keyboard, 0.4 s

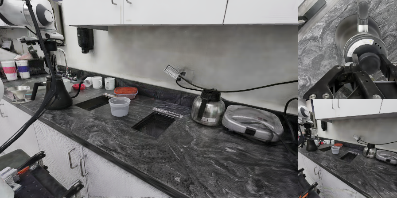R -524 178 823, 0 100 -1, -31 1 95, 38. Camera 379, 2 35 94, 100 -6 0

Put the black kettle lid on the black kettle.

> x38
